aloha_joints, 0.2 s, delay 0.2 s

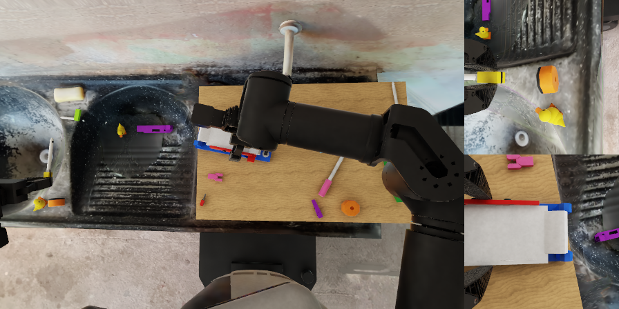R joints 85 -169 -82 -87 -83 69 9, 428 57 69, 4 20 -98, 98 -20 0, 88. L joints 28 137 -47 -96 -55 -2 26, 302 638 78, 25 1 -97, 0 100 1, 17. Camera 281 -5 890, 12 9 -99, 1 -100 -9
[0.484, 2.396, -0.826, -1.677, -0.968, -0.041, 0.461, 0.18, 1.478, -2.952, -1.430, -1.514, -1.451, 1.199, 0.153, 0.95]

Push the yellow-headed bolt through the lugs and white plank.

[0.484, 2.396, -0.826, -1.677, -0.968, -0.041, 0.461, 0.00, 1.482, -2.961, -1.426, -1.504, -1.445, 1.193, 0.156, 0.51]
